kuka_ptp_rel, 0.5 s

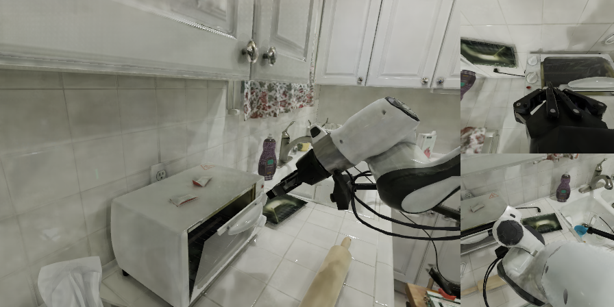R joints -11 -17 -1 -151 -33 178 35, 561 -72 190, 68 -17 -71, 24 97 1, 0. Camera 484 503 471, 31 -90 -29, -94 -34 4

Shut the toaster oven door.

PTP_REL {A1 1.20, A2 2.36, A3 -1.23, A4 2.60, A5 0.18, A6 -0.28, A7 -0.34}
GRIP(0.5)
